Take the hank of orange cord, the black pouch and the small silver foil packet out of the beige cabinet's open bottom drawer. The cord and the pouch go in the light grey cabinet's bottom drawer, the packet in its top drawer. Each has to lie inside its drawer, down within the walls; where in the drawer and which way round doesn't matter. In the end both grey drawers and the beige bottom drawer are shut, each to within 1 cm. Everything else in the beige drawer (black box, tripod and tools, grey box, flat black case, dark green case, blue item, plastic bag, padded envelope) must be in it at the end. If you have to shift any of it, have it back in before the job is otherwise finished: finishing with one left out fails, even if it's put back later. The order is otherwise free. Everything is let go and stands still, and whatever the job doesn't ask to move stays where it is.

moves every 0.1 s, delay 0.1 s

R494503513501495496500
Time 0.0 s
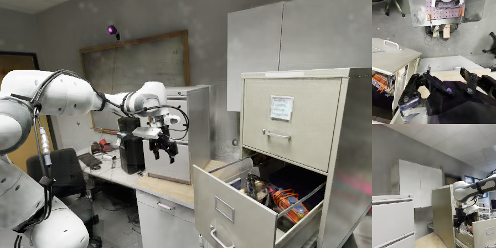C514 R472593444506600499421506561088e392520352

R489507527502490493500
R486509534502488491500
R485511538502486489500
R486511539502485487500
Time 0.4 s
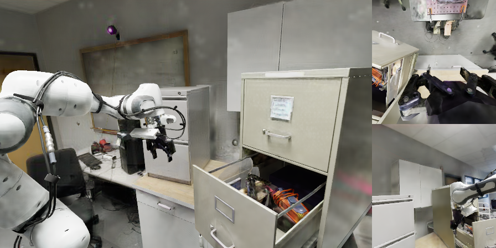C514 R467595454514599502415511552088e391520353

R488510536502486488500
R487510538502485488500
R487510540503485487500
R489510538503486488500
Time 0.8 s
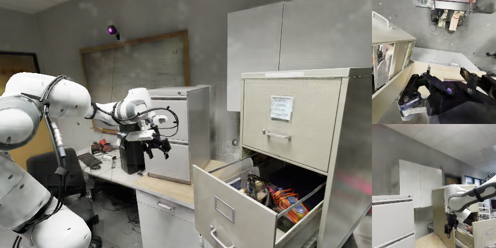C514 R463598464523597507410518540088e392520355

R488511539503486488500
R487511541503485487500
R488510539502487488500
R486510540503487488500
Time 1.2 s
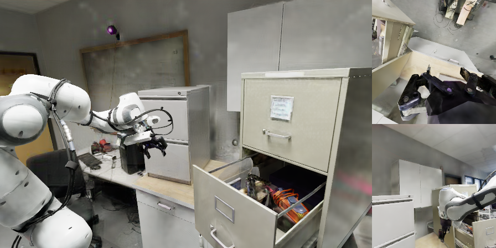C514 R459601476533594513408529527088e393519358

R485510542503486488500
R486509540503487489500
R485510541503486489500
R485510544503486488500
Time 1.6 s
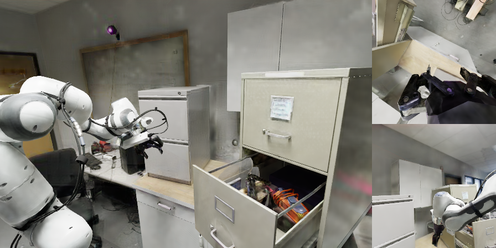C514 R454604488542588521409540512088e394519364

R486510542503487489500
R485510544504487489500
R485509547504486489500
R487506545504487490500
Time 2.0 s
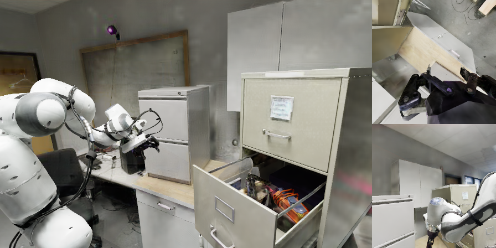C514 R449608498547583529413549501088e396519369

R488506547504487490500
R488506550504486490500
R489506548504487490500
R487508550504486490500
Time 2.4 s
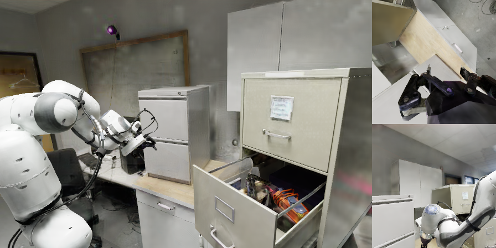C514 R444611511552576539421560489088e400520378

R486508552504486490500
R487507549504487491500
R486508551504486491500
R485508553504485491500
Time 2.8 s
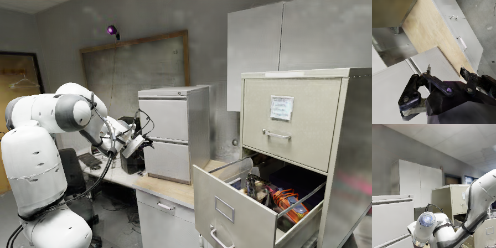C514 R440613521554570547429568481088e404521385

R485507550504486492500
R483508551504486491500
R481508553505485491500
R481507551505486491500
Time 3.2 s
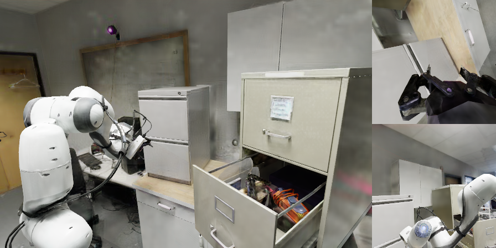C514 R436616533554563556441576472088e408525394

R481508552504486491500
R481508553504485490500
R483507551504486491500
R483508552504486491500
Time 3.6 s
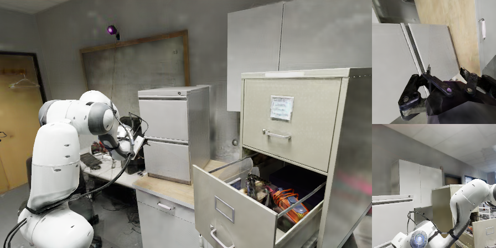C514 R430619547550555567455582465088e412530404

R483508553505486490500
R483507550505487490500
R485507547504488491500
R488506541504490493500
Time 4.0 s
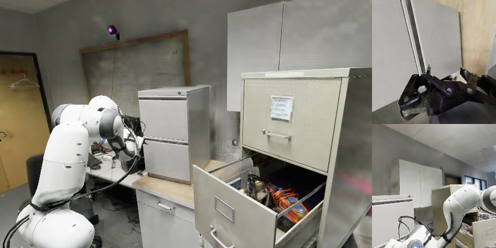C514 R426622557546550574467587462088e415535411

R491503537503491493500
R493502532503493494500
R494501527503494495500
R495500524502494496500
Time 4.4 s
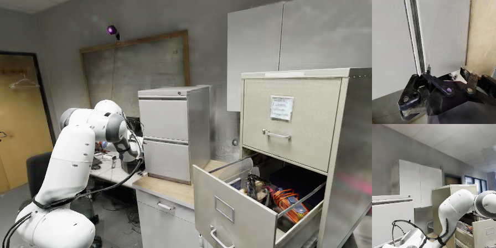C514 R423624564543546578475589462088e416539417

R496499521502495496500
R496498518502495497500
R496499517502495497500
R496499517502495497500
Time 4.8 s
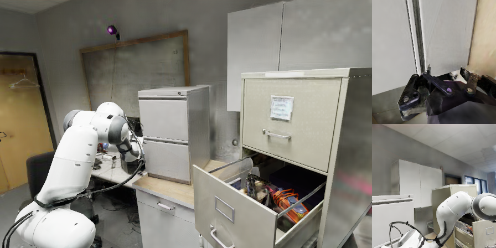C514 R422624568541544580479590462088e416542419

R496499516501495497500
R496499514501496498500
R497499512501497499500
R498498510501497499500
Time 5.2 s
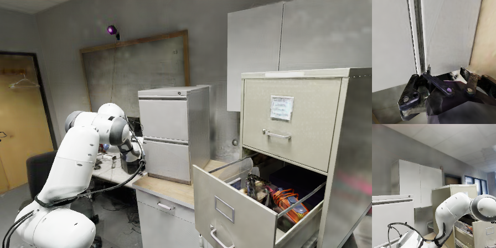C514 R422625570541543581480590462088e417543421

R498498509501497499500
R499497508
R499497508
R499498507
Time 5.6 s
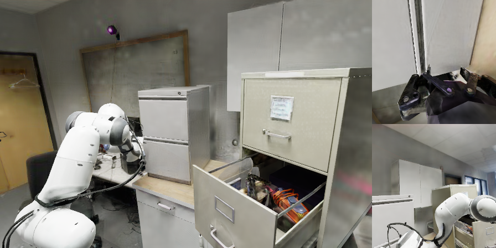C514 R422624571540542581482591462088e417543421

R499499505
R499500503
hold
hold
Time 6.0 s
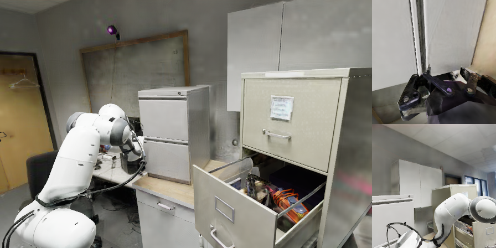C514 R421624572539542582482591462088e417544422

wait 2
R503499504
R506498509
R508499516
R509501520
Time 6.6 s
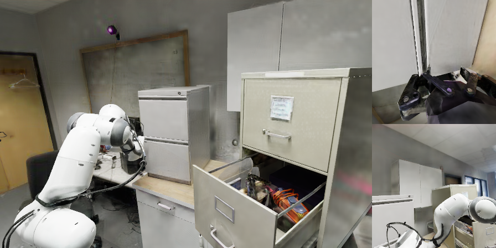C514 R423623574539541582482591463088e417545423

R509503521
R508504521
R507505519
R506504517
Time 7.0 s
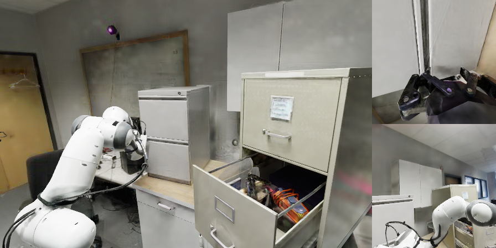C514 R426624580539540583483591463088e419549426

R504504515
R504504513
R503504511
R502504509
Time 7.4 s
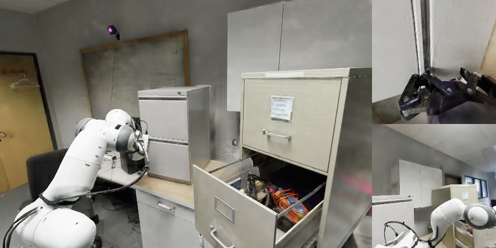C514 R427625582539541583483591463088e419552428

R502503507
R502502506
R502503504
R502504503
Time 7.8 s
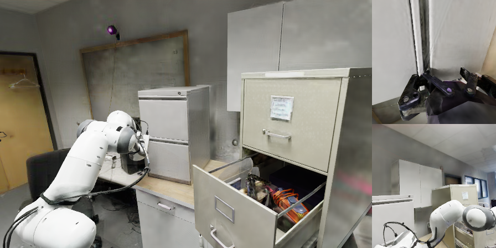C514 R427625584539541583483591463088e420554429

R501509501497501501500
R500513501497501501500
R500520500495501502500
R500529499493501503500
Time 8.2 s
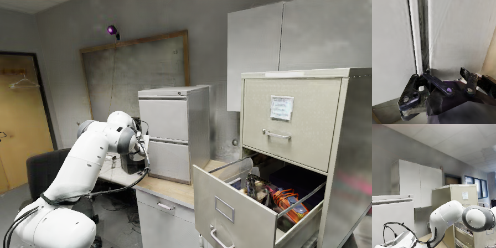C514 R427626584539541583483591463088e420554430

R500537498491501504500
R499545498490500504500
R499549496490500505500
R498554494489500505500
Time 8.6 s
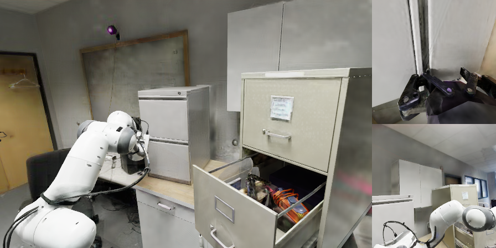C514 R427626584538543581482590460088e420554430

R496554490490500504500
R495554486491500504500
R492554479491500504500
R489554473491500504500
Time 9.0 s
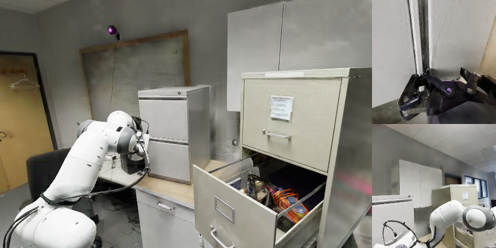C514 R427626584538544581482590460088e419554429

R484554463491500504500
R480554453491500504500
R480554453491500504500
R481554455490501504500
R478554448490501504500
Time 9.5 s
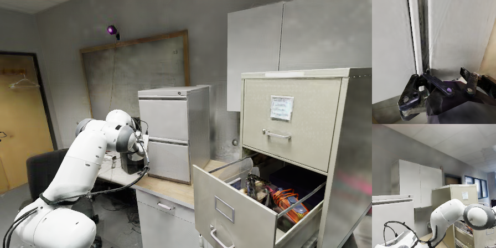C514 R426626581538544582482590460088e419551428

R480554452490501504500
R481554456490501504500
R478554448490501504500
R480554452490501504500
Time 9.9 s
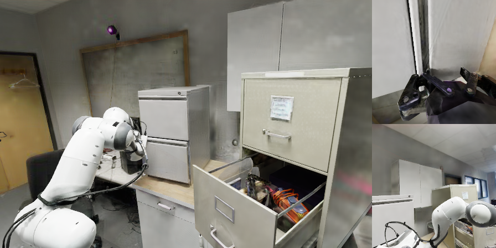C514 R424626576537544582482590460088e418548425

R481554455490501504500
R478554447491501504500
R479554451491501504500
R481554455491501504500
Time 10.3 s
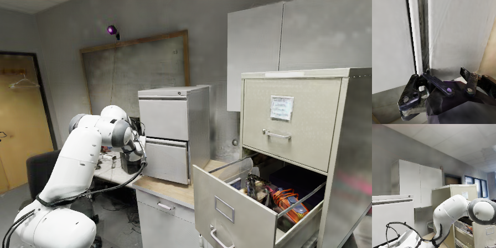C514 R422626572537544582482590460088e417545423

R478554447490502504500
R479554451490502504500
R481554454490502504500
R477554447491501504500
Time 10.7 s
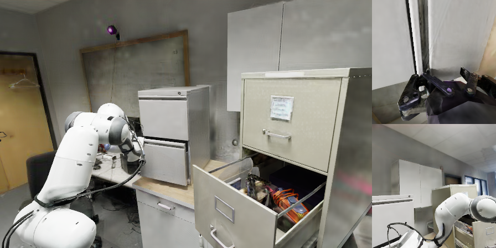C514 R420626568537544581482590460088e415542420

R479554451491501504500
R481554454491501504500
R477554446490501504500
R479554450490501504500
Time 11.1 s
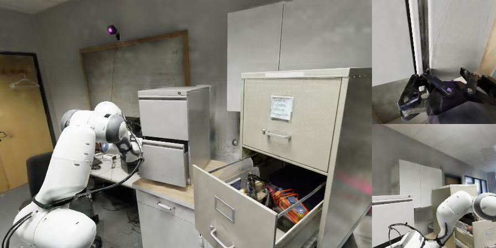C514 R418626565537544582482590460088e414540418

R480554453491501504500
R477554446491501504500
R479554450491501504500
R480554453490501504500
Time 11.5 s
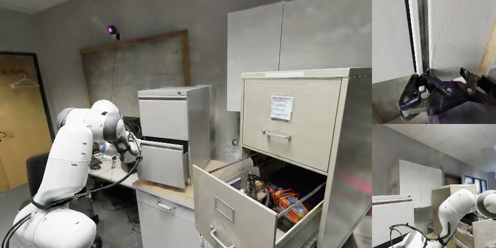C514 R416626561537544582482590460088e413537415

R477554445490501504500
R479554450491501504500
R480554453491501503500
R482554458491501503500
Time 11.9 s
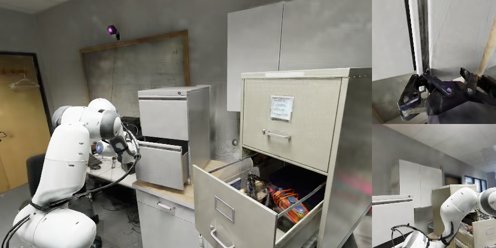C514 R414626556538544582482590460088e412535412

R478554449490501504500
R479554452490501504500
R480554454490501504500
R482554458490501504500
